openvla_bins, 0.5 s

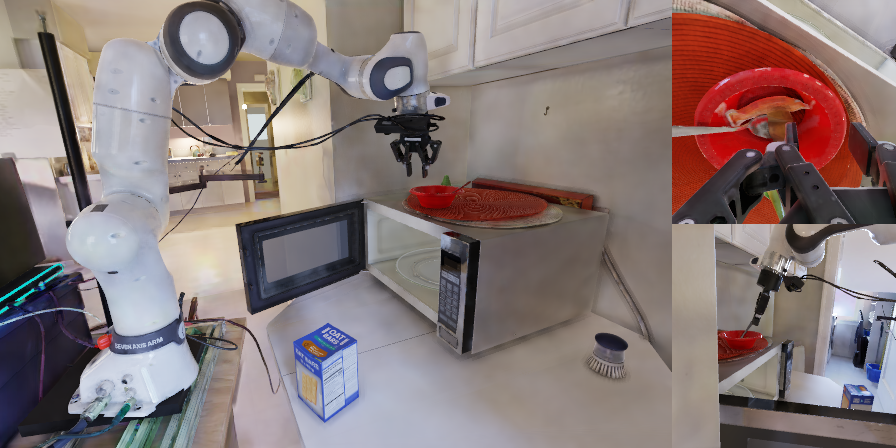R 228 -143 918, 19 84 51, -81 -16 57, 43. Camera 537, -4 -96 -27

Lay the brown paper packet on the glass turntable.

142 127 130 129 118 123 121
